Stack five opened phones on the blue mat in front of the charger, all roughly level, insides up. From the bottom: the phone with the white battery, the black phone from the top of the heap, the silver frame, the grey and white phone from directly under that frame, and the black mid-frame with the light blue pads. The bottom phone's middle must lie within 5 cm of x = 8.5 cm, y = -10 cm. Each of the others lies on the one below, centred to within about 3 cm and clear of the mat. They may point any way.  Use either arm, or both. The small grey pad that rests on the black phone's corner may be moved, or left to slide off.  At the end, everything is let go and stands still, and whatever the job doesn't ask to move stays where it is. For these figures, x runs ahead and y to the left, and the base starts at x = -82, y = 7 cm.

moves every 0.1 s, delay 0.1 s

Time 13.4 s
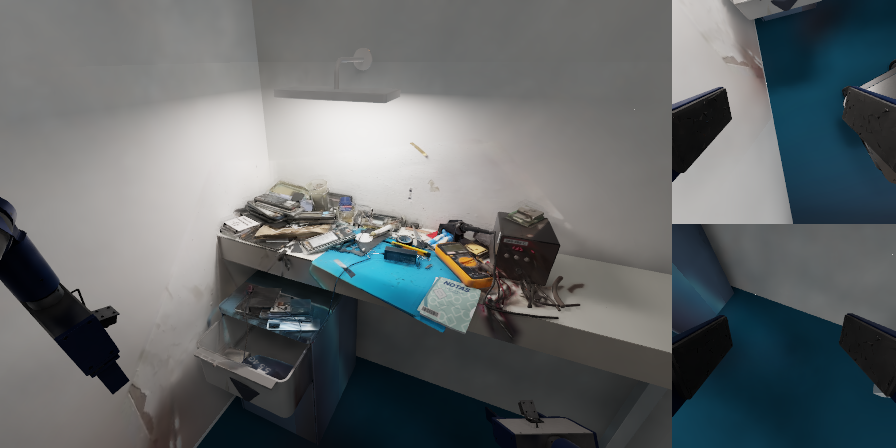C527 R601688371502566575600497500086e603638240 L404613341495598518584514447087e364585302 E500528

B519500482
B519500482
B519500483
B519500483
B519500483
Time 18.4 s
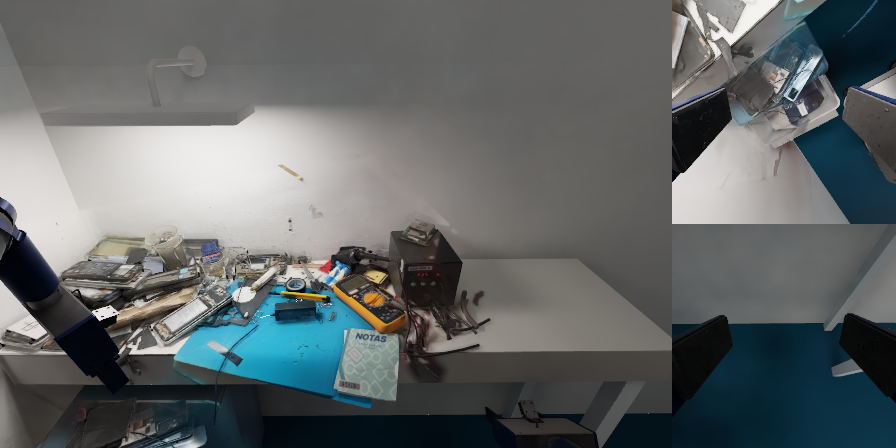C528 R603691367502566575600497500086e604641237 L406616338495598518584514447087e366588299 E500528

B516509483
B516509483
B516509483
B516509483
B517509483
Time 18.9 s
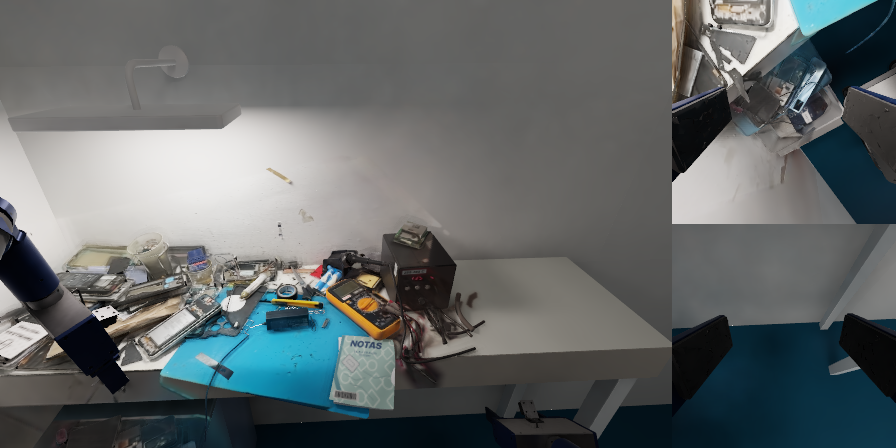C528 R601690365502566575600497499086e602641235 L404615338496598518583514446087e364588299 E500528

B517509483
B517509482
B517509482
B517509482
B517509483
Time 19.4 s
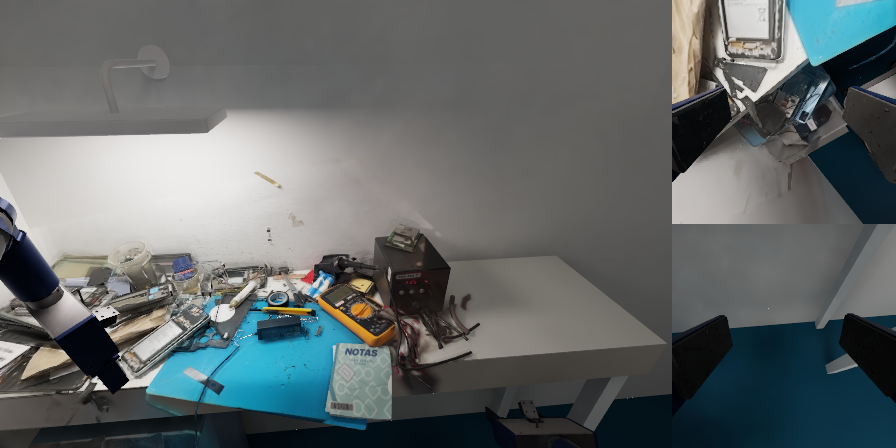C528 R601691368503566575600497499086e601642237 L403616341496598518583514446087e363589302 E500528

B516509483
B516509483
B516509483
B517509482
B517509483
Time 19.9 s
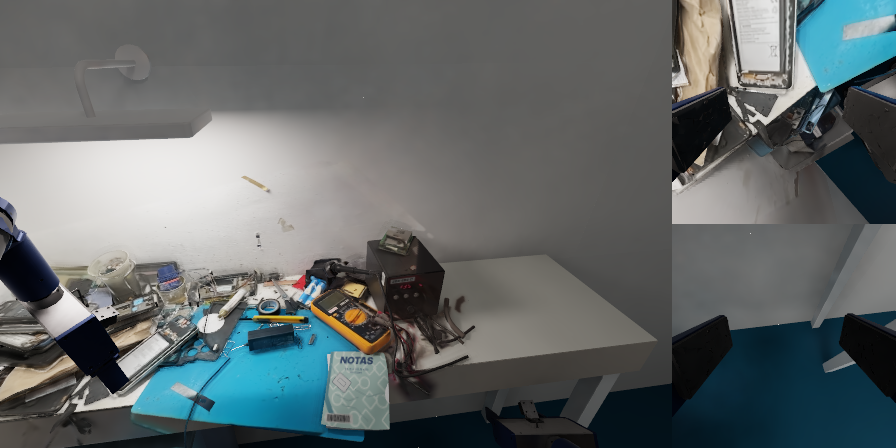C528 R601690369502566575600497500086e602640238 L404615340495598518584514447087e364588301 E500528

B517509483
B517509483
B517509483
B517510483
B516510482
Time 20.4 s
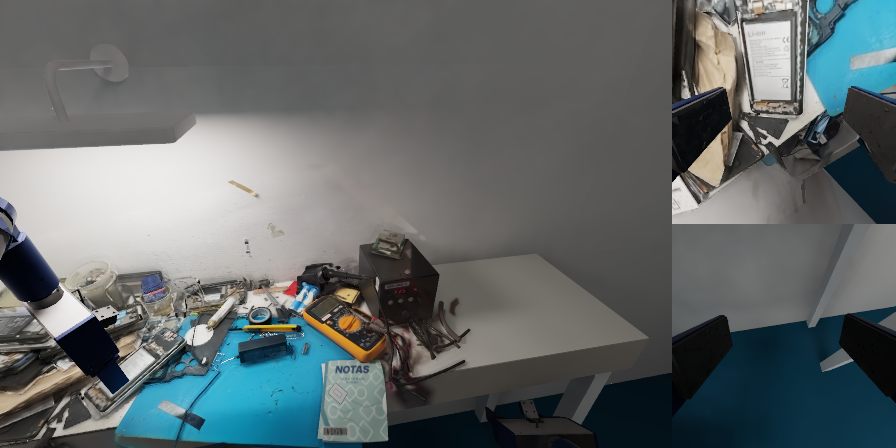C528 R602693366503566575600497499086e601643235 L404618339496598518583514446087e364590301 E500528

B516510482
B516509483
B517509483
B513506488
B509504492
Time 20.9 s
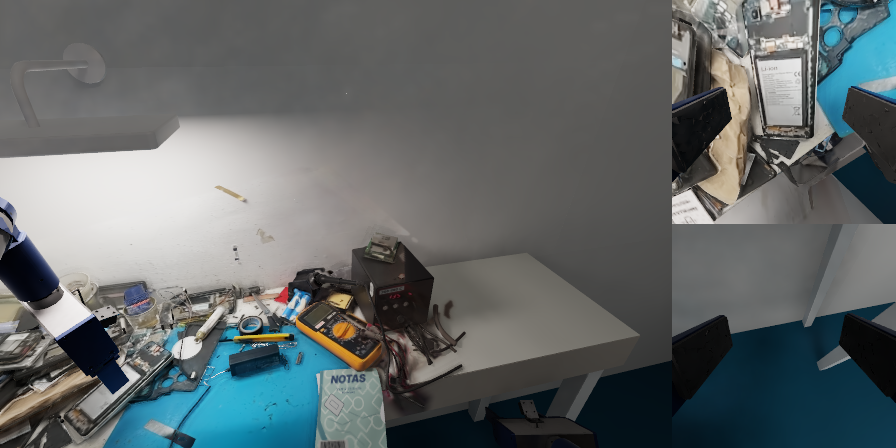C528 R604685369503566575600497499086e604635238 L407610342496598518583514446087e366582302 E500528

hold
hold
hold
hold
hold
E707548
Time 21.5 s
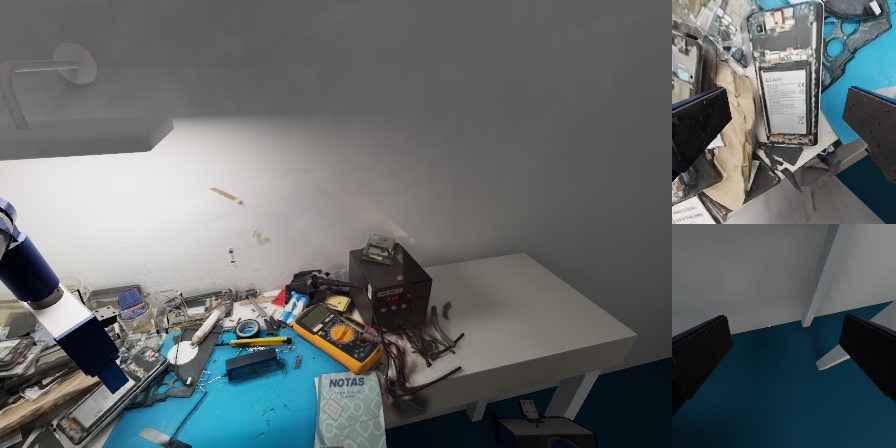C528 R601690368502566575600497500086e603641238 L404615339495598518584514447087e364588299 E504529

E707548
E662518
E591502
E525501
hold
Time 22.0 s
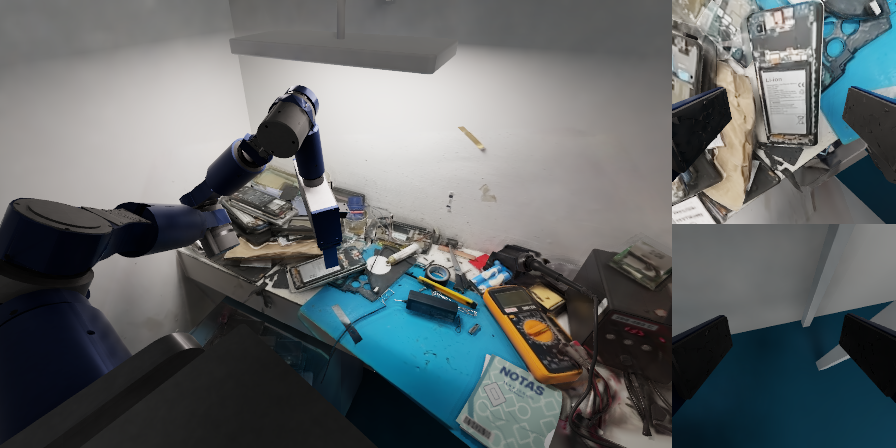C537 R662685268550566556576497435086e579636168 L494610374508598517529514405087e438583370 E541538

hold
L503504501499499499500
L507507503498499497500
L513514506495498495500
L517519509493497494500
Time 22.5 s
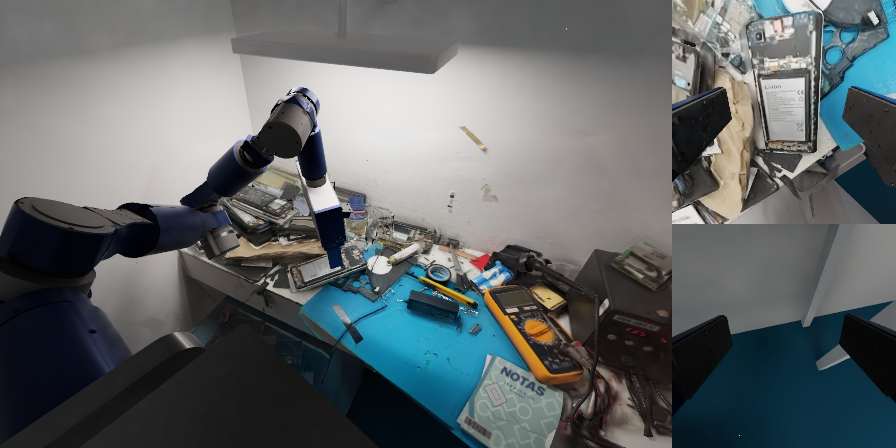C537 R663685267550566556576497435086e578636168 L497612375512598514530510405087e438584370 E541538

L517520509492497493500
L517519509492497493500
L512516506495498496500
L507513502498499498500
L504510501
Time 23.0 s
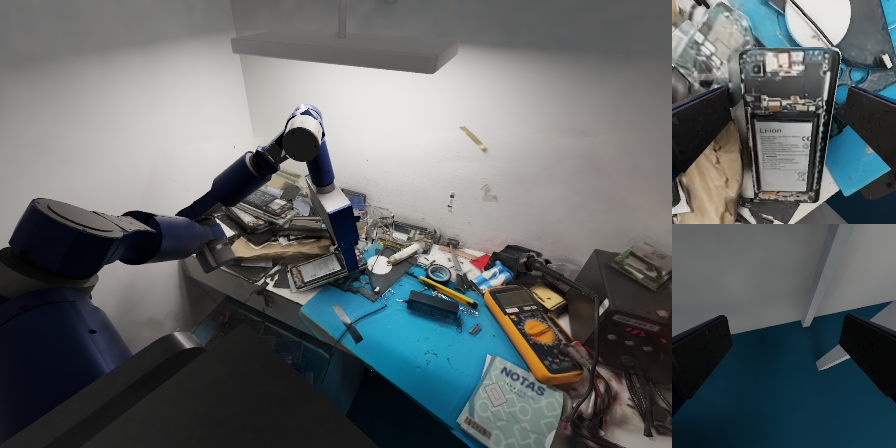C537 R663685267550566556576497435086e578636168 L504621380521598504535496406087e435590367 E541538

L502509501
L501507500
L500504500
L500502500500500500460
L500501500500500500460
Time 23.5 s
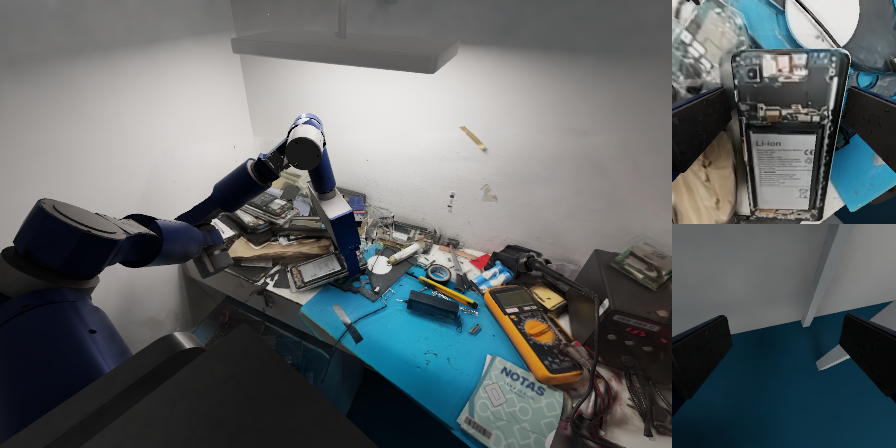C537 R663685267550566556576497435086e578636168 L505624380522597504535495407082e434592366 E541538

L500500500500500500460
L500500500500500500460
L500500500500500500460
L500496499
L500493498
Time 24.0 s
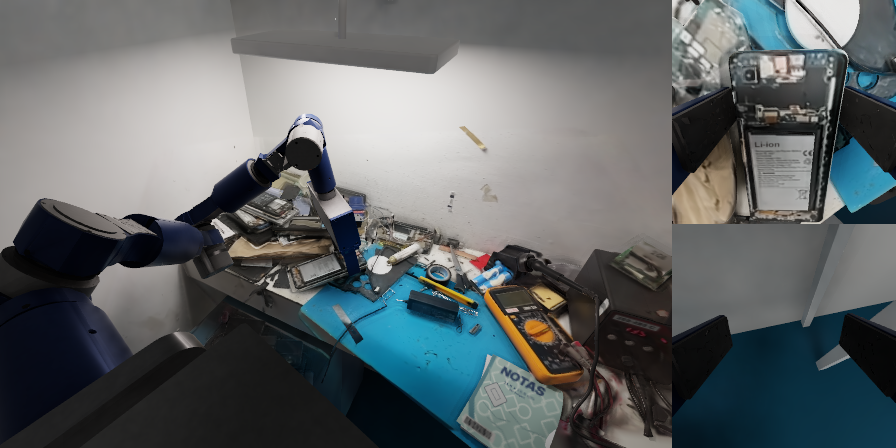C537 R663685267550566556576497435086e578636168 L505624380522598504535496407078e434592367 E541538

L503487496501499502490
L506483494502499503490
L506484495503500503490
L505488496502500502490
L503493498
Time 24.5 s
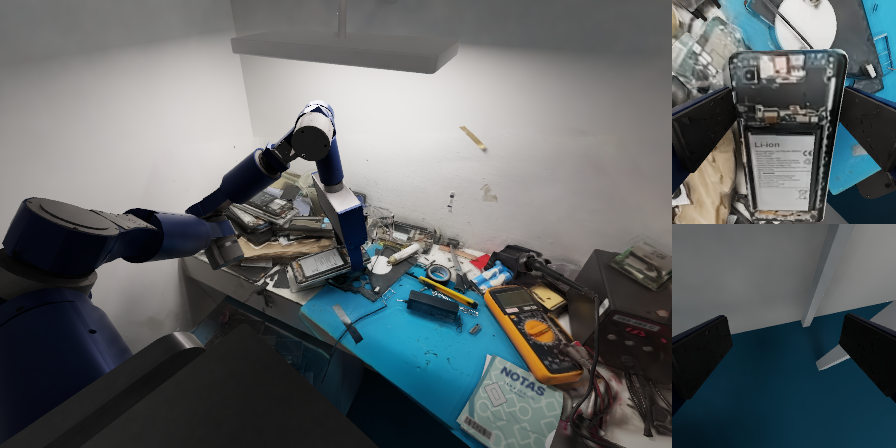C537 R663685267550566556576497435086e578636168 L507618377517598506536499407078e440588368 E541538

L501498499
hold
hold
L511501490499503501490e510499499
L537502464497512502490e535495496
L564500432497523502490e561489489
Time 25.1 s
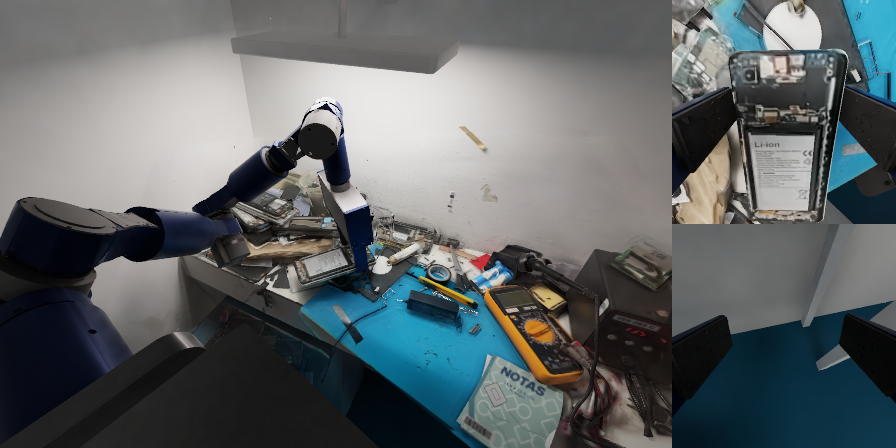C537 R663685267550566556576497435086e578636167 L512617373516599505532499405078e447586367 E541538

L573495410499530503490e576479481
L564492406503531504490e577472474
L546491420506526504490e564471471
L525493451505516503490e539479479
L510497480502506501490e515492491
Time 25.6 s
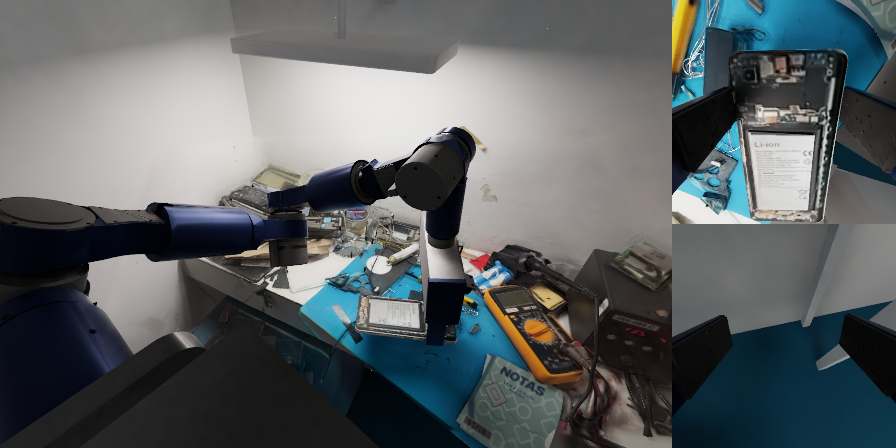C537 R663685267550566556576497435086e578636167 L542615331510599501484502401078e479576358 E541538

L502499496
hold
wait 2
L501508500
L502515500
L502523500e501529489
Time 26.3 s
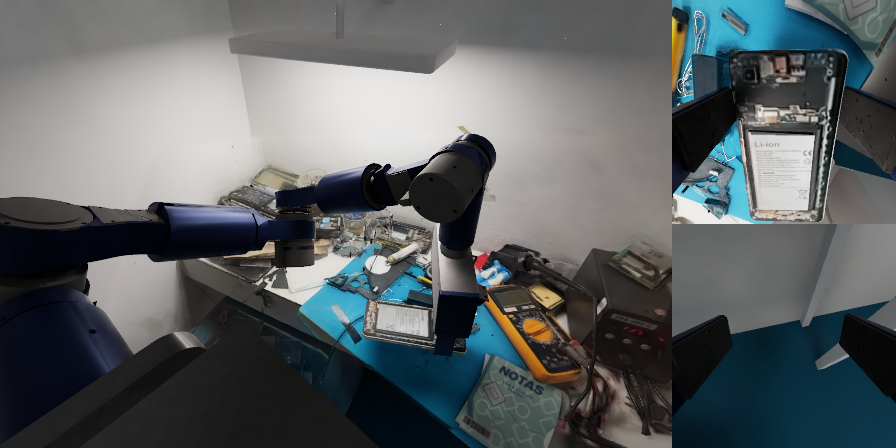C537 R663685267550566556576497435086e578636167 L544616329510599502482503402078e482575355 E541538

L502528499e501536485
L501524497
L501516499501500500490
L501509500e501516490
L500506500e502518488
